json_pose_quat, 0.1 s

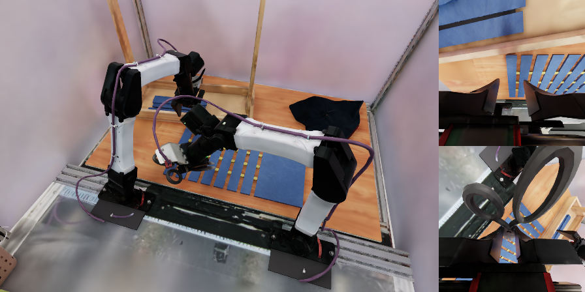R 83 95 164, -18 63 -76, 67 64 37, 26. L 363 205 102, 17 0 -98, 0 -100 0, 60. Camera -325 -133 810, 61 18 -77, 28 -96 0
{"right": {"position": [0.083, 0.095, 0.164], "rotation": [0.205, -0.317, -0.882, -0.283], "gripper": 0.026}, "left": {"position": [0.363, 0.205, 0.102], "rotation": [0.001, -0.996, 0.002, -0.087], "gripper": 0.060}}

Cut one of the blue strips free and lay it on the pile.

{"right": {"position": [0.063, 0.142, 0.191], "rotation": [0.220, -0.216, -0.878, -0.367], "gripper": 0.000}}
